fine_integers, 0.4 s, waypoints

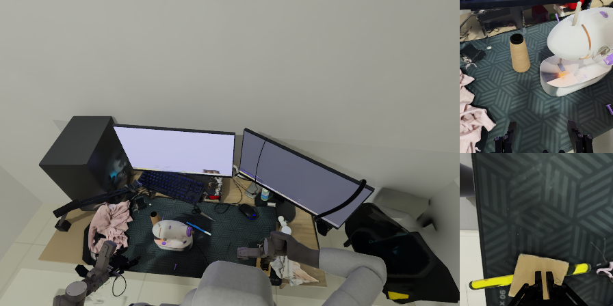R 301 -153 13, 1 7 -100, 100 3 2, 6. L 257 445 125, 75 -31 -59, -37 -93 1, 70. Camera -45 16 1168, 68 3 -73, 8 -100 3
30129,-15267,1341,-21622,-22259,-889,603,25715,44540,12481,26017,-4916,13228,7020

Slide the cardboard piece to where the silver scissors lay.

30496,-10007,1126,-21489,-22252,-827,900,25715,44540,12481,26017,-4916,13228,7020
